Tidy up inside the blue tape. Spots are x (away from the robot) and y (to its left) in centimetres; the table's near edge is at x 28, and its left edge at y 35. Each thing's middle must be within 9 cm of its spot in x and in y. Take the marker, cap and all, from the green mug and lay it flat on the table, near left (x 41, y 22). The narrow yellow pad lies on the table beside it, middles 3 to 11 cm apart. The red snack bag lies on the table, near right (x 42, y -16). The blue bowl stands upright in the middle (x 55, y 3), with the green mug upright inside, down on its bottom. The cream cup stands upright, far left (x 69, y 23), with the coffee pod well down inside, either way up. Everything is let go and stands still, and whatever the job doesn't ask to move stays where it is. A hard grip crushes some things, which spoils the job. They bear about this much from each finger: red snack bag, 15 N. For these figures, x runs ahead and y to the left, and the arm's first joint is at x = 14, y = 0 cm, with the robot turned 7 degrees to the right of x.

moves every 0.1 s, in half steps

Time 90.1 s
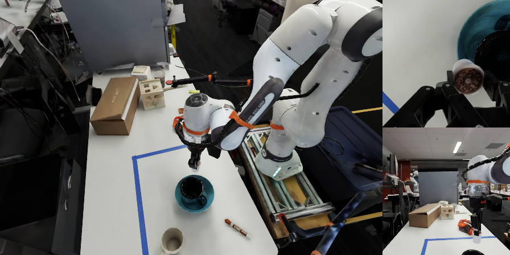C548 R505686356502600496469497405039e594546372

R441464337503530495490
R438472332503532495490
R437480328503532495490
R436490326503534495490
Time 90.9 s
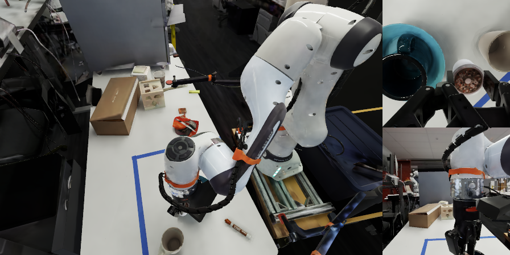C548 R493682307500600497443497418039e576550363

R435530363507534498490
R442528391507528498490
R449526413506524499490
R459516447506518499490
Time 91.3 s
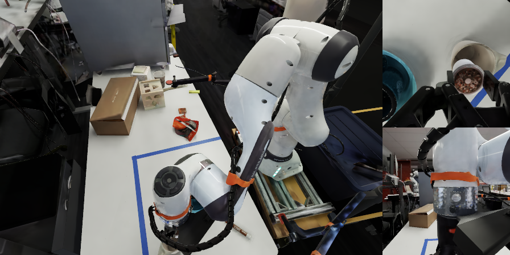C548 R488686291500600498434498424039e564555357

R468508472506512499490
R474502489506510499490
R476496496506508499490
R480496499506506501490
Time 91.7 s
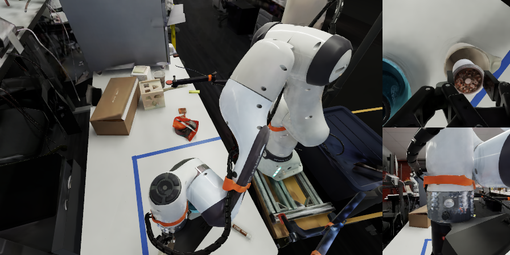C548 R487687289501600498433499426039e561557356

R480496499506506501490
R484498498504506501490
R489502495
R495502497
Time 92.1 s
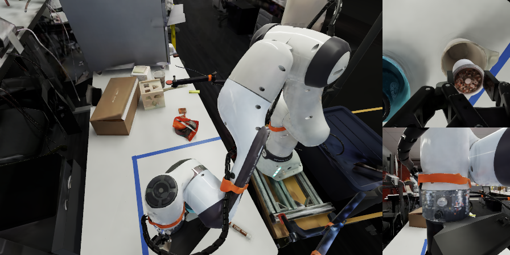C548 R485686289500600500431500428039e561557355

hold
hold
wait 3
R500510502
R500520502
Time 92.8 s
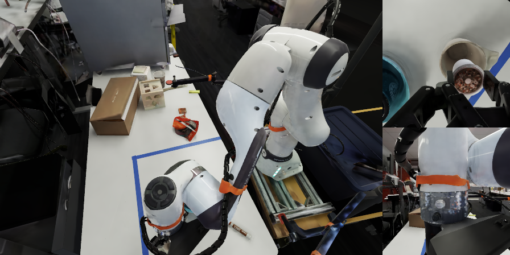C548 R484687289500600500431500428039e560558355

R500534502
R498544500
R497552495
R496554493
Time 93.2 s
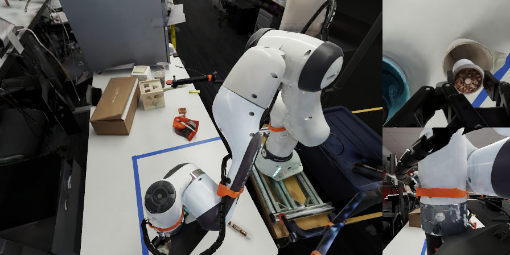C548 R485692290501600501431502428039e557560354

R496550493
R496544493
R496534493
R496526493
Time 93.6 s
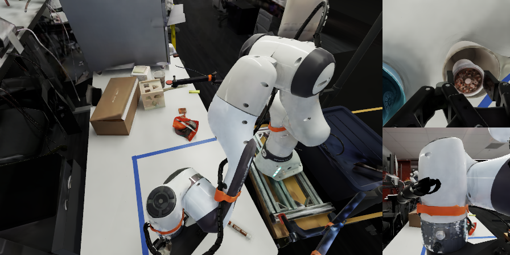C548 R485698290502600502431502428039e554562352

R494522492
R494520492
R494524492
R496528493
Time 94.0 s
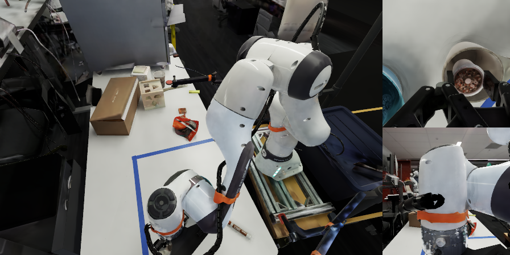C548 R485701290502600502431502428039e553563352

R496530493
R496532493
R496528493
R496524493
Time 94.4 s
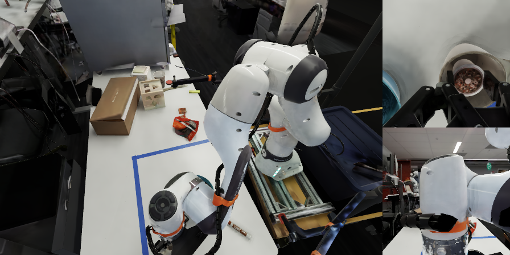C548 R485705290502600501431502428039e551565351

R494516492
R494510492
R494504492
R496504493
